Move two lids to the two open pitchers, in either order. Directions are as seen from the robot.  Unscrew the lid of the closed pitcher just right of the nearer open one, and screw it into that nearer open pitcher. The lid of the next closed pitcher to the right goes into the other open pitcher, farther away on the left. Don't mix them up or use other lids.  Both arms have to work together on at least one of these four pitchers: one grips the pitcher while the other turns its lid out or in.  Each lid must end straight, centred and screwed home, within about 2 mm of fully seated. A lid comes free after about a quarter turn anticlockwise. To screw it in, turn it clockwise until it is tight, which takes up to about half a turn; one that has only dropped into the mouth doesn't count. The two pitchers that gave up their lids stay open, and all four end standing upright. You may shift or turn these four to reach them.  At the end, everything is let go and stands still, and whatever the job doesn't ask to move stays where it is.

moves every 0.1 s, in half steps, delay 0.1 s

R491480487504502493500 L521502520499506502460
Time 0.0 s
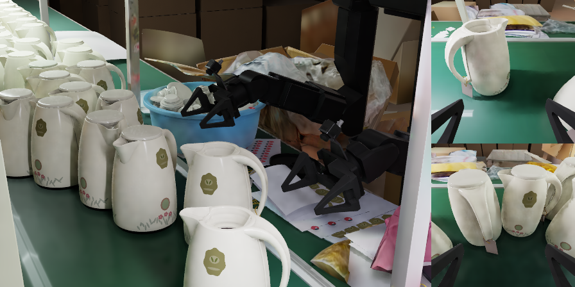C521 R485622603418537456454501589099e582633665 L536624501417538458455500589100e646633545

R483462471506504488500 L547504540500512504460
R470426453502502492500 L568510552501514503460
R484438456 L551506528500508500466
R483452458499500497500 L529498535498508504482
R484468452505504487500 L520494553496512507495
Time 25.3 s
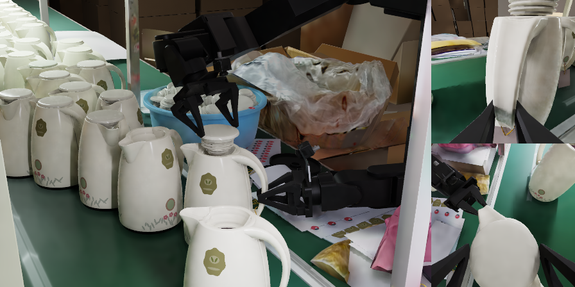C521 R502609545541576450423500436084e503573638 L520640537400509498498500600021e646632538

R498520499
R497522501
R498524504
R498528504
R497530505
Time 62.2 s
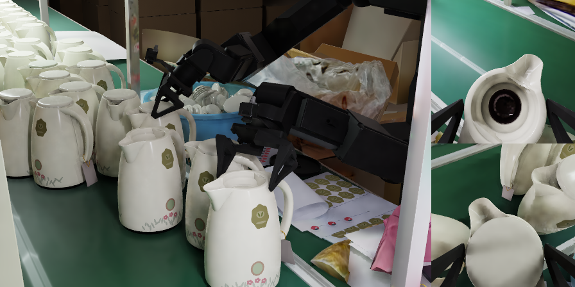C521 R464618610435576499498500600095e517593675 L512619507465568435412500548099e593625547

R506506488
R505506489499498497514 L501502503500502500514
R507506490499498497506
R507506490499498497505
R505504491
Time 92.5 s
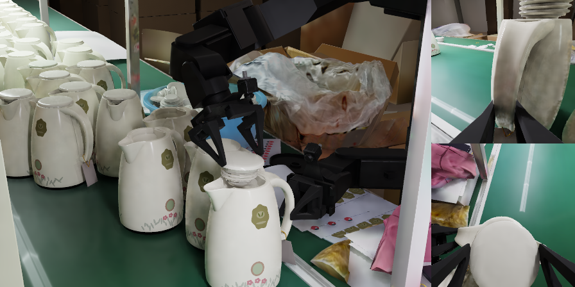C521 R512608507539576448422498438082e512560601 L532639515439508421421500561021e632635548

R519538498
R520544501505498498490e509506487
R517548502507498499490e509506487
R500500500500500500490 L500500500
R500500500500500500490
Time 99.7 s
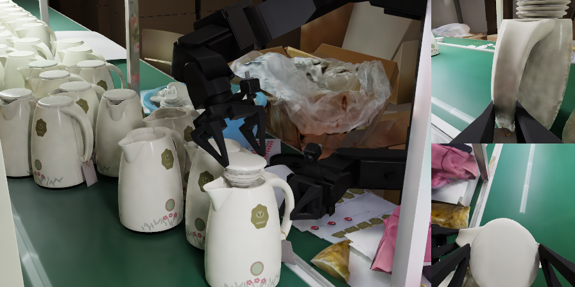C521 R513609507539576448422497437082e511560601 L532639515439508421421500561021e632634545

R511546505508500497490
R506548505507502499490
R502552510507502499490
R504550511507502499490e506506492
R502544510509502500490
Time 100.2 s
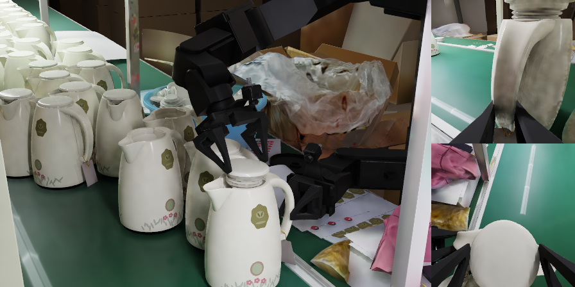C521 R514611506540575447422497437082e512560600 L532639515439508421421500561021e632634545

R502538514510498503490
R503534513509500500490
R503534513508500502490
R503534513508500502490
R503534513508500502490
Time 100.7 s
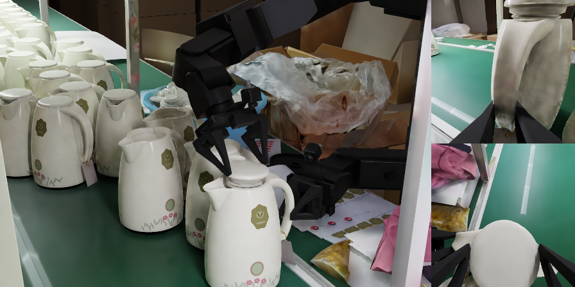C521 R514612506540575447422498438082e512559600 L532639515439508421421500561021e632634545

R501536512508500502490
R503534513506500501490
R498534508509512500490
R496532504509526500490
R497532510504532497490
R500532513502534496490
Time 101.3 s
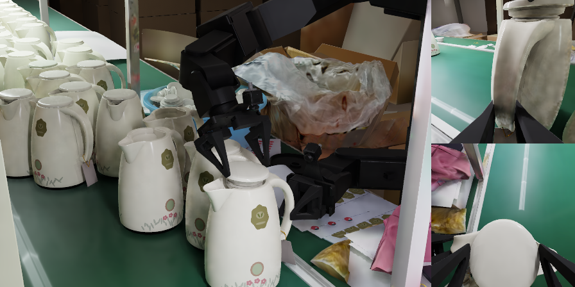C521 R514613505533577446416499446082e512562602 L532639515439508421421500561021e632634545

R500520513499532497490
R502520514499532497490
R501522516502532496490
R502520514501530498490
R502522514501530498490
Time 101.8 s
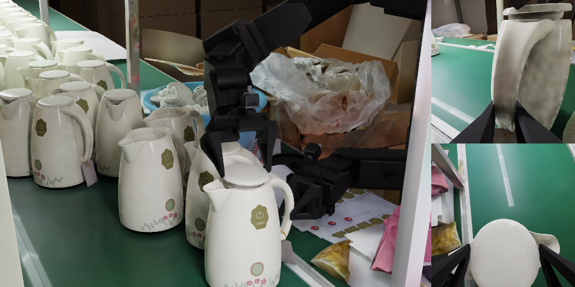C521 R513614505516576438404499474082e510572612 L532639515439508421421500561021e631634545

R501522516502530496490
R504522515502530496490
R503522517501530498490
R503522517502530496490
R504522515504530497490
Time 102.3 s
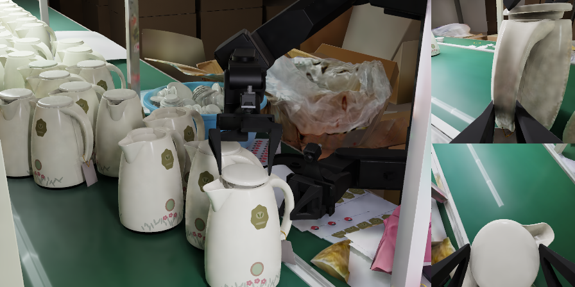C521 R512614505497576435400498502082e512580614 L532639515439508421421500561021e631634545

R504522513504530497490
R508522511504530497490
R507522508502530496490
R507522508503530495490
R509522509503532495490
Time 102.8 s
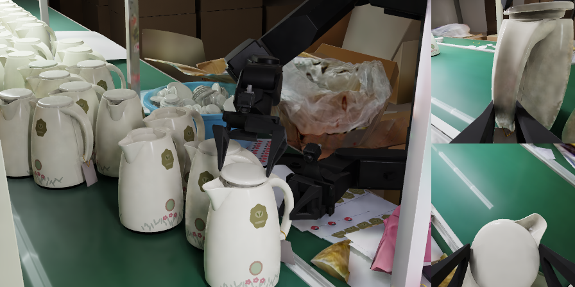C521 R512614506479575438405498530082e515586612 L532639515439508421421500561021e632634545

R510522507503532495490
R510522507504530497490
R508522506504530496490
R511522505504530497490
R511526505504530496490
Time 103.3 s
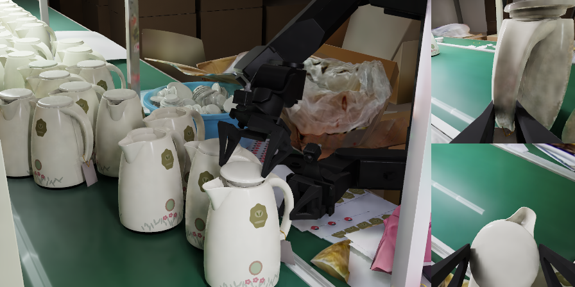C521 R511613506462575445417500556082e520589607 L532639515439508421421500561021e632634545

R511530505504516496490
R512528504504504496490
R511526505504500496490
R512526504504500496490
R511526505
R511526505
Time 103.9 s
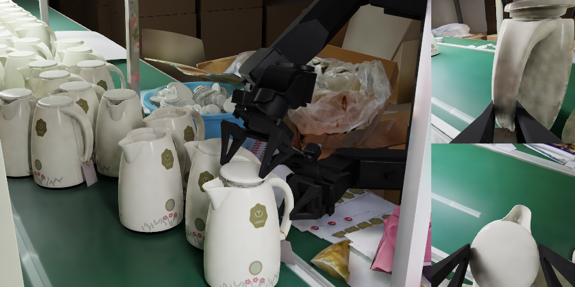C521 R511613506457575449424500564082e523589603 L532639515439508421421500561021e632634545

R512522504
R512522504
R512522504
R512522504504500497519
R512522504504500497519
R512522504504500497517
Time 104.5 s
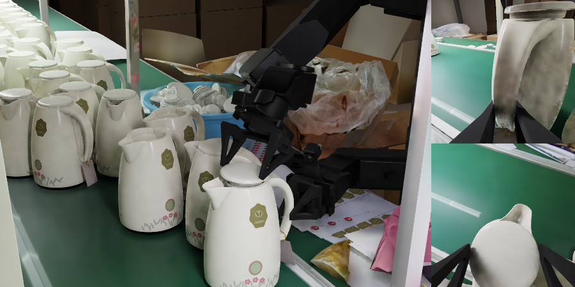C521 R511615507458576450424500564090e523589603 L532639515439508421421500561021e632634545

R503504499
R497492496
R498490495
R496490496
R495472497500496500500
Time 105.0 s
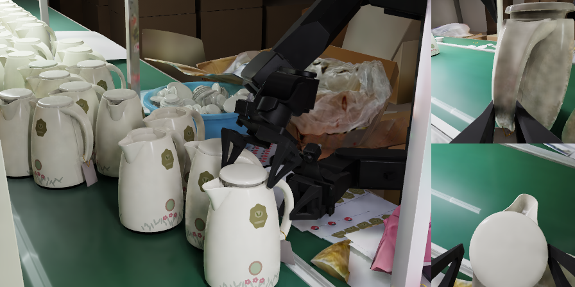C521 R513617507459577451423500564099e524591604 L532639515439508421421500561021e632634545

R493452496500492500500
R489444495496484503500
R490450497495476502500
R487474507497470501500
R478482512497468501500 L498500504
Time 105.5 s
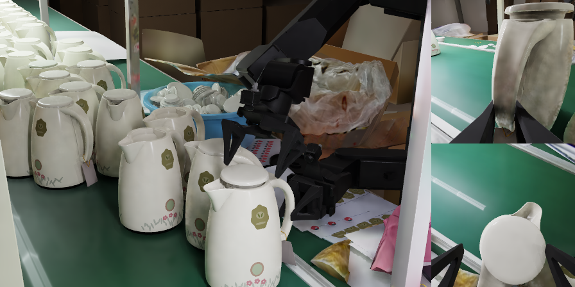C521 R515612505468578446414500551099e521587605 L532639515440508421420500561021e632634545

R470484514497468501500 L498500504
R470482514496468503500e460470543 L498500504
R471484512496470503500e463466537 L498500504
R469486513500470504500
R470498514503470504500
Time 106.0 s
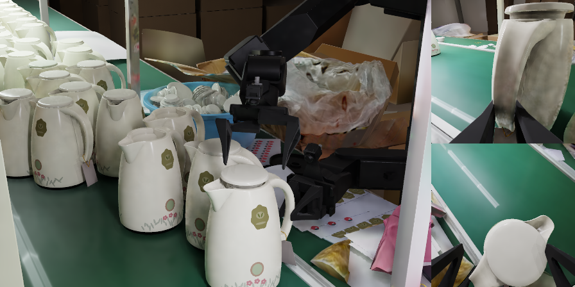C521 R516610505489576436402501519099e514583612 L532639515440508421420500561021e632634545

R468502515501470503500
R465502516502470501500
R462502517504472502500
R461500514503472504500
R464498513503472504500
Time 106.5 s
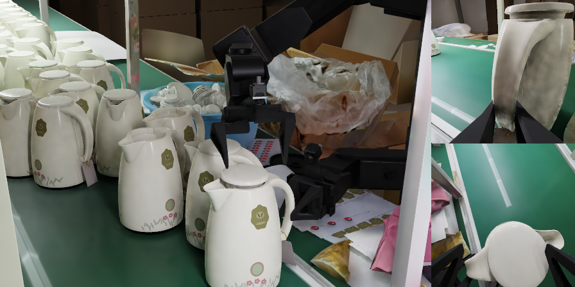C521 R518610505511576436401501484099e510576614 L532639515440508421420500561021e632634545

R462500512504474502500
R467500508502472501500
R473498504502470501500
R484496496502468501500
R486500493502468501500
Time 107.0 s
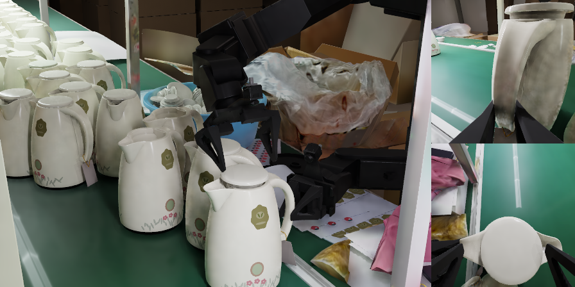C521 R515611507531576443412501453099e509567609 L532639515440508421420500561021e632634545

R480508495501472503500
R474508498503488504500
R475508501
R485506504
R492508503
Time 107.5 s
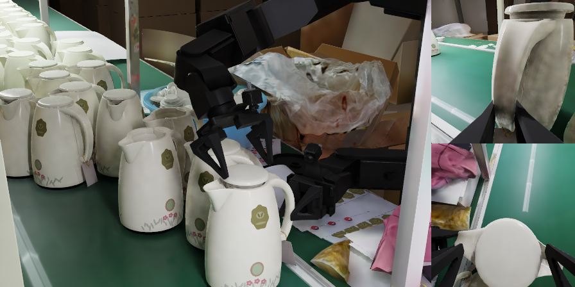C521 R514613506540577449421500439099e513560599 L532639515440508421420500561021e632634545

R495510502
R496508503
R500504500
hold
hold
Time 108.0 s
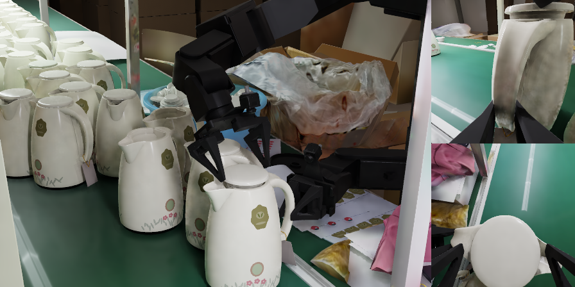C521 R513614507539577449421500439099e513560599 L532639515440508421420500561021e632634545

hold
hold
hold
R497502501500500500460
R497506501500500500460
R500512500500510500460
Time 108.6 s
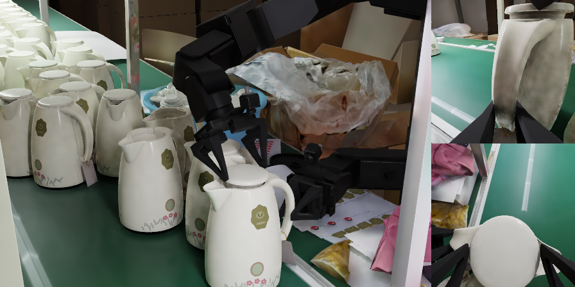C521 R513614506539576449421500439085e513560599 L532639515440508421420500561021e632634545

R500516500502520501460
R500518504499522497460
R501520512498524495460 L501504503
R501518512498530495490 L501504503
R502518514498532495490 L502504505
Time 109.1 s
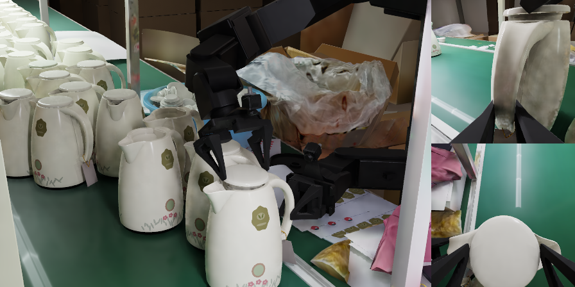C521 R513614504528578444412498453085e511565604 L532638514440508420420500560021e631634545

R501518516500532496490 L501504507
R502516514500530496490 L501506507
R501518516498530495490 L501504507
R501518516499530497490 L501506507
R501518516499530497490 L501504507
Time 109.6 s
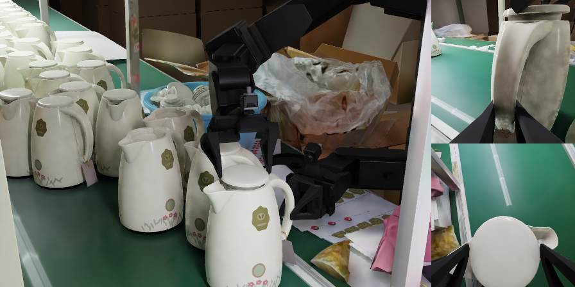C521 R513614504512577437402499480085e510574612 L532638514440508420420500560021e631634545

R501516516499530497490 L501506507
R501518516499532497490 L502506505
R501516516501530498490 L501504507
R502516514502530496490 L502504505
R501516512502530496490 L500504504
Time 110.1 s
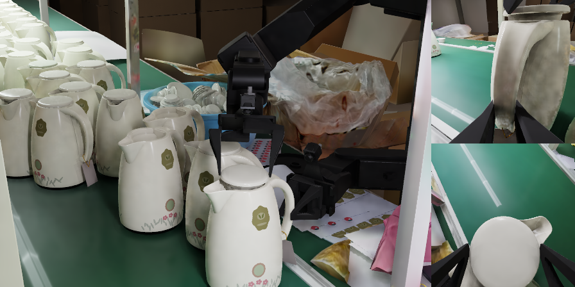C521 R512614505493576435400498508085e513582614 L532638514440508420420500560021e631634545

R501516512502530496490
R501518512502532496490
R500516509499532497490
R500516509499530497490
R500514509502530496490
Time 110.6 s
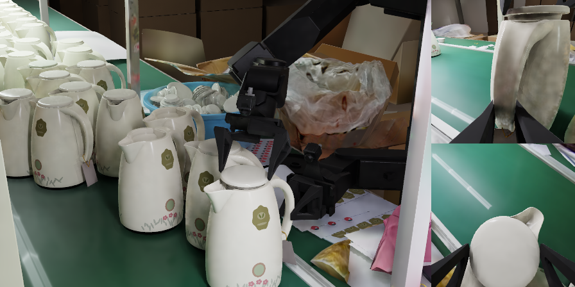C521 R512614505476576440407499536085e517587610 L532639514440508421420500560021e631634545

R500514509502532496490
R498512508501530498490
R499512506501530498490
R499512506501532498490
R499516506503518499490
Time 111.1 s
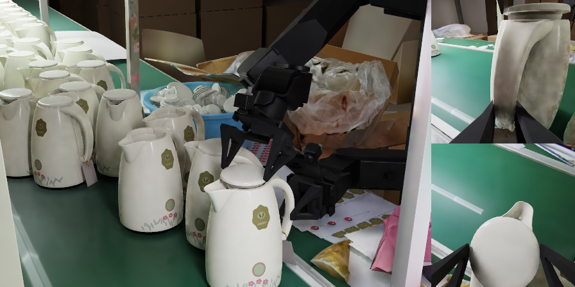C521 R512614506460576448421500561085e522589605 L532639515440508421421500561021e632634545

R499516506
R499512506
R499510506 L500498496
R499512506
R499510506
R499510506
R500510504
R500510504
R500508504501500498516
R500508504501500498516
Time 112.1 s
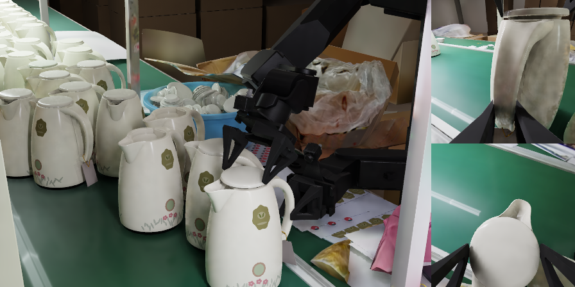C521 R512615506458576450423499564085e524590602 L532639515440508421421500561021e632634545

R500506504501500498515
R495498502
R491494500
R491494500
R492494503
R493476501499498502500
R496458500499494502500
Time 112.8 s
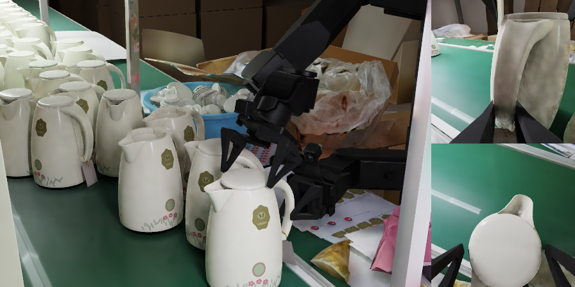C521 R513617507459577451424500564099e524590603 L532639515440508421420500561021e632634545

R497452496497482501500
R500448491495472502500
R495464497495470502500
R493476501495466502500
R491476500495466502500
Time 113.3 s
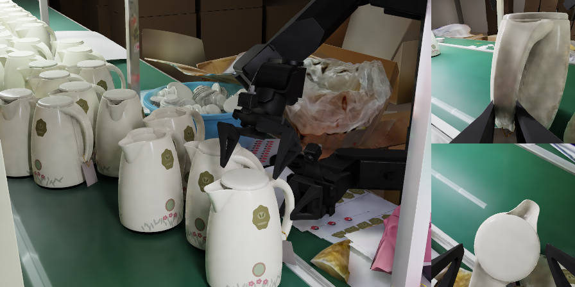C521 R514614506471578445411499546099e519587607 L532639515440508421420500561021e632634545

R491476500495466502500e468470528
R490474497495466502500e470466523
R484478501498466504500
R486490502502468501500
R482492500501468503500
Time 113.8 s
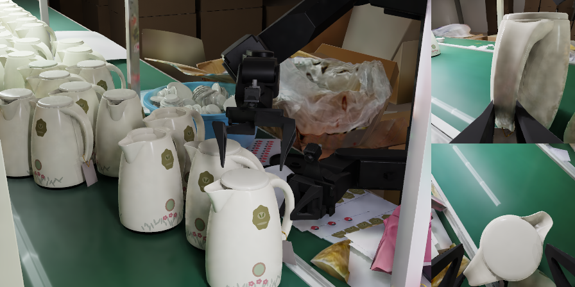C521 R515612506493577437401501513099e513582614 L532639515440508421420500561021e632634545

R479488501498468504500
R479492501499470502500
R479498501502470501500
R479498501504468502500
R481494497501468503500
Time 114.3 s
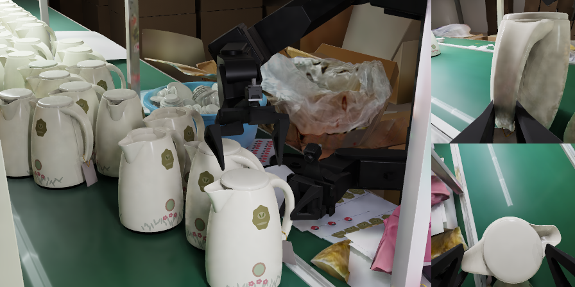C521 R515611507514577437402501479099e510575614 L532639515440508421420500561021e632634545

R488492494501468503500
R496494489502468501500
R505490482500466500500
R505496482499466502500
R496506485501470503500
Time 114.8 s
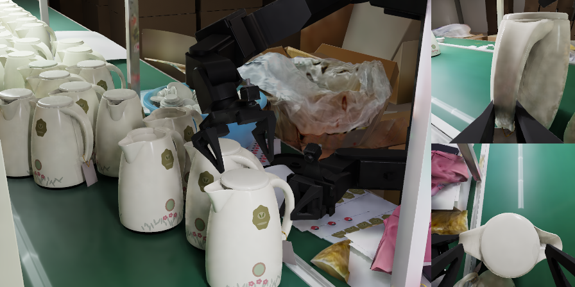C521 R514611508534576445415501448099e509566608 L532639515440508421420500561021e632634545

R493508487504484502500
R494506486
R503506490
R510508489
R514510489
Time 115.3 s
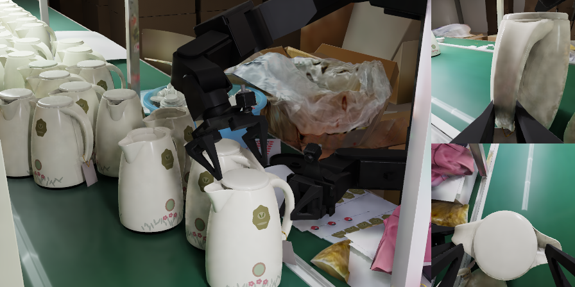C521 R512614508539576449420501441099e512560601 L532639515440508421420500561021e632634545

R517506488
R519500489
R518498487
R518498487
R517498488
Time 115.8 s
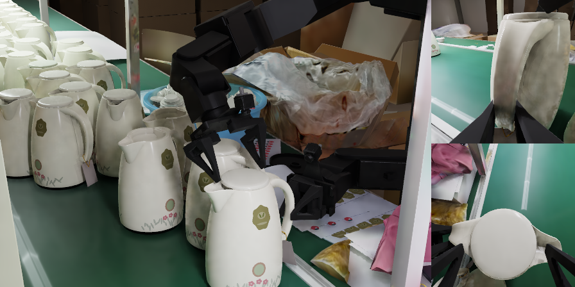C521 R511615508539577448419501441099e512560600 L532639515440508421420500561021e632634545

R519498489
R516498490
R510498494
R505498498
hold
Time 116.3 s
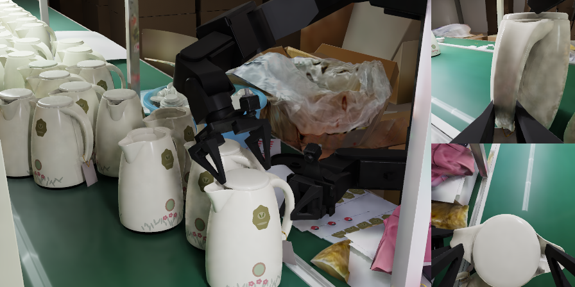C521 R513615506539577449420501440099e513560599 L532639515440508421420500561021e632634545

hold
R499500497500498500487
R498500495500498500487
R495506493501502503493
R499512497
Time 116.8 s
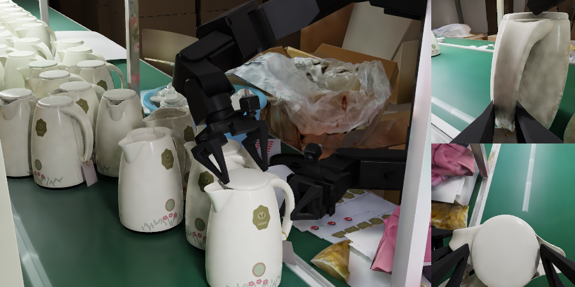C521 R514615506540576449421500439086e514560598 L532639515440508421420500561021e632634545

R500516500
R500514500
R498510499
R497508501
R497508501
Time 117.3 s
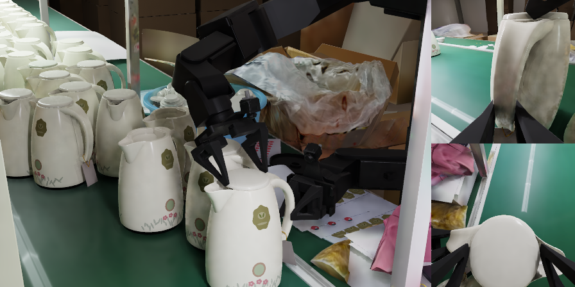C521 R513616506540576448421499438086e514559597 L532639515440508421420500561021e632634545

R499508502
R497506501
R500506500
R497506501
R500506500503502499460
R499506502503502499460
R497506501502502501460
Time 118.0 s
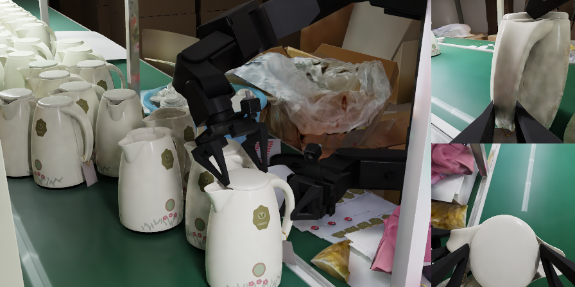C521 R513616506539577449421499438085e514559597 L532639515440508421420500561021e632634545

R497508501500500500460
R499506502500500500460
R499504502502514501490
R499500502502528501490
R501506512498532495490 L500500504
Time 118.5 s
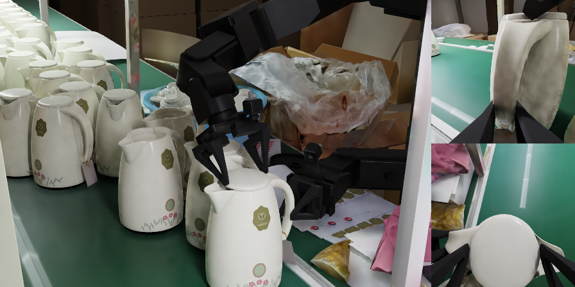C521 R513616504534579448418498443085e514561598 L532639514440508420420500560021e631634545

R500506518498530495490 L500500509
R500504513497528496490 L499500506
R499504515497530496490 L499500506
R499504515497530496490 L499500506
R499504515496530496490 L499500506
